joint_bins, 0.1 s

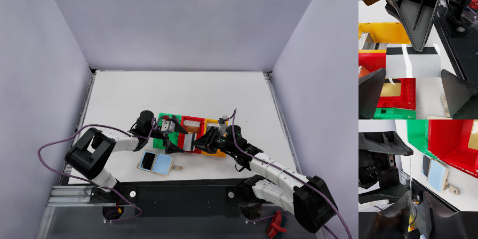R joints 31 57 21 7 -25 69, 193 -63 147, 45 78 -42, -9 -43 -90, 17. L joints -33 92 33 45 66 12, 206 -9 147, -16 -98 -11, -99 16 1, 85. Camera -169 17 957, 52 -1 -86, 0 -100 1

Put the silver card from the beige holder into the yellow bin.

128 128 128 128 128 128 45 128 128 128 128 128 128 224
